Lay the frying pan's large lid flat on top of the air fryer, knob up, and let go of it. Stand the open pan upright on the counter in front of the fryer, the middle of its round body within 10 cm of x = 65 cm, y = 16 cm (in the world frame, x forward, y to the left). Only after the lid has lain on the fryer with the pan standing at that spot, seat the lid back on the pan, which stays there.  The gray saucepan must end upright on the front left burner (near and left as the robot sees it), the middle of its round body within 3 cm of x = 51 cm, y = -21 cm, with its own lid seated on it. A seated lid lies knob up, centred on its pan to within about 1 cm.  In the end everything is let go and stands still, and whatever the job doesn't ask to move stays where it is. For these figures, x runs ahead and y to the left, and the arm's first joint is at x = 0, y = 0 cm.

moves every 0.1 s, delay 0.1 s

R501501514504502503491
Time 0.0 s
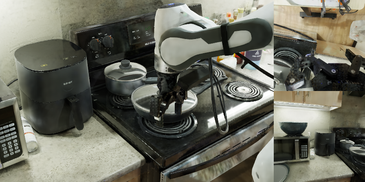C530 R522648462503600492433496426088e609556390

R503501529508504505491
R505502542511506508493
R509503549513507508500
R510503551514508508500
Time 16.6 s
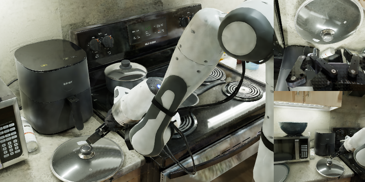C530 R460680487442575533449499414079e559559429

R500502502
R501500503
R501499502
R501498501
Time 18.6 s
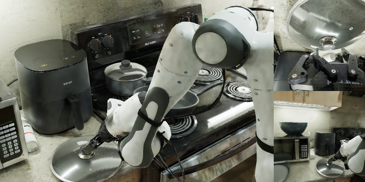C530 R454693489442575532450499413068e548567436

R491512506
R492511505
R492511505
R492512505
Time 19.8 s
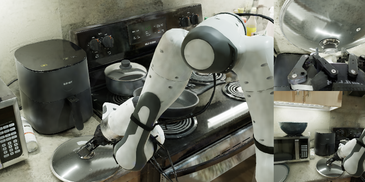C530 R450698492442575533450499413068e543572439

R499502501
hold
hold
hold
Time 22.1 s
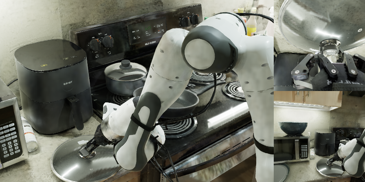C530 R451695491442575533451500413047e545570437

R506440494
R507440493
R508441493
R508442493
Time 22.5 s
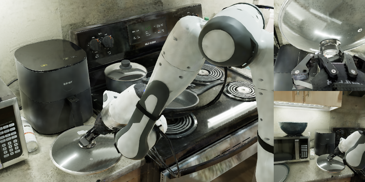C530 R452682490442574533451501413047e553563432

R507455494
R506468497
R505479498
R503486500
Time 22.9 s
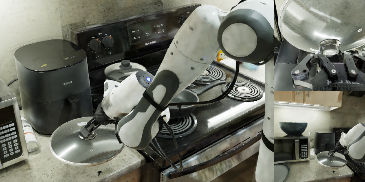C530 R453674489442574533451501413047e559559427

R501487501
R499486501
R499486502
R499488501
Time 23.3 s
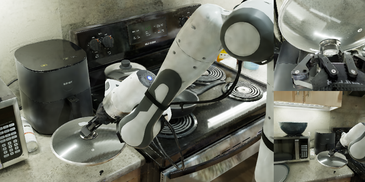C530 R454673489442575533451500413047e561558427

R499493501
R499498500
hold
R499503500
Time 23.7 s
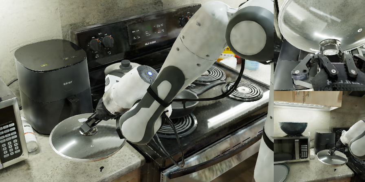C530 R454670489442574533450500413047e562557426

R499503500
R499503500
R499503500
R499503500
R499502500
R499502500
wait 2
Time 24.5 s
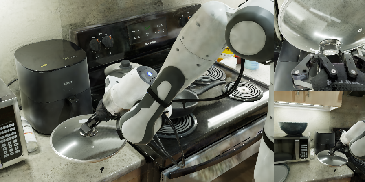C530 R454671489442575533450500413047e562557426

R498499501
R498499501
R498498501
R502484503
R505471505501502501490
R510458508501503501490
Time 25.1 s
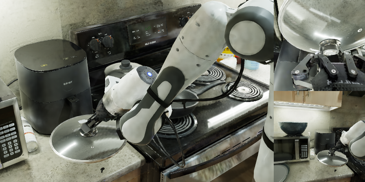C530 R454670489442574533451500413047e564557425

R515449508501505500490
R518446507500505500490
R521445506500505499490
R522447505499505499490
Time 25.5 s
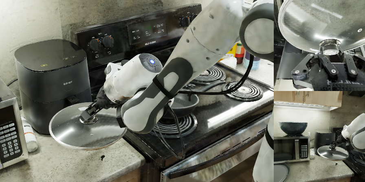C530 R455656492442572536448501415047e571554420

R522449503498506499490
R520450502498505500490
R518451503499505500490
R515451507499505500490
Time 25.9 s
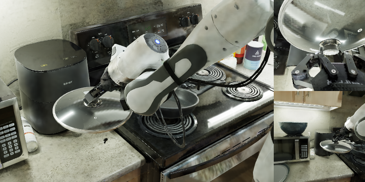C530 R460642495443572539444501417047e580552413

R512451511499506500490
R507453517499506500490
R502455522499506499490
R495460528499505499490
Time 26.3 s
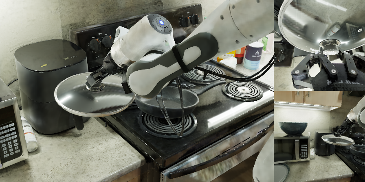C530 R462628498444571542440500420047e585551409

R488465532499505499490
R481473535499504499490
R474480539499504499490
R468489541499503499490
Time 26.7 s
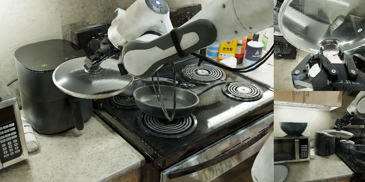C530 R459618506445570545437500422047e583551411

R464495543499503498490
R462500544499503498490
R461502544500503498490
R460503543
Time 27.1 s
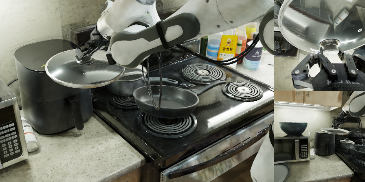C530 R450616517446570546435500424047e575553418

R460503543
R460503543499502499490
R460502543
R460502543499502499490
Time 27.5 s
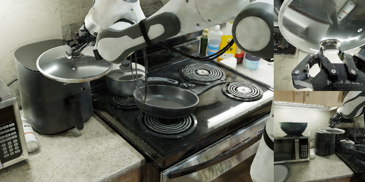C530 R441617526446570547434500425047e566556427

R460503544500502499490
R460503544
R461504545500503499490
R461504545500503499490
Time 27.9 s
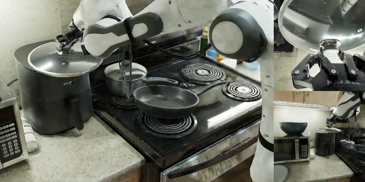C530 R431617537447570548433500425047e557562436

R460504545
R459504543
R460504540500502499490
R467503531
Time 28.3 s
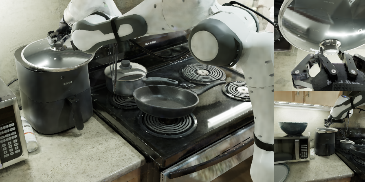C530 R423618548447570549432500427047e548571444

R471506526
R475509521
R478510518
R480510516
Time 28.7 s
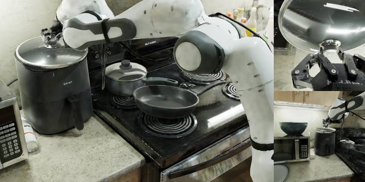C530 R416619555448569549431499428047e542580450

R483509512
R486509509501500497490
R488509507500499497490
R490510505500499496490
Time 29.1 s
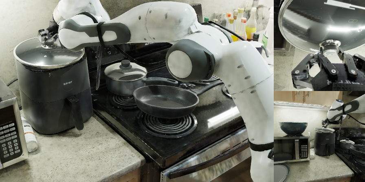C530 R412621559448569550430499428047e538587453

R491511505500499496490
R491511505500499497490
R493510503501499497490
R494508501501499497490
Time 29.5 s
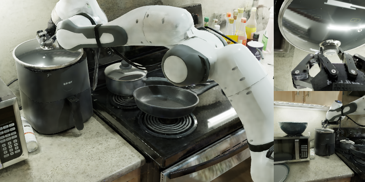C530 R411623561448570549430499429047e536591455

R496506500501499497490
R497504499501499497490
R498503499501499497490
R498504499501499497490
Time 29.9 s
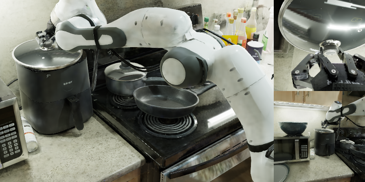C530 R410624561448570550430499429047e535592455

R498504499500499497490
R498503499
R499502500
hold
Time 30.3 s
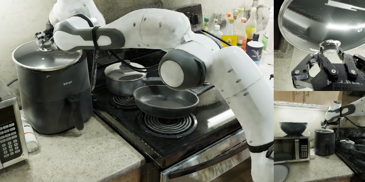C530 R410624560450571549430501428047e534593455

hold
hold
hold
hold
